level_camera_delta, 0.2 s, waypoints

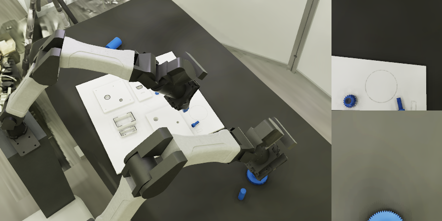R 277 1045 542, 55 79 27, 46 -1 -89, 50. L 61 997 734, 57 75 33, 53 -2 -85, 9. Camera 1098, 0 81 58, 100 0 0

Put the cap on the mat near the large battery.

R485476506502498495499 L475495523501497500491
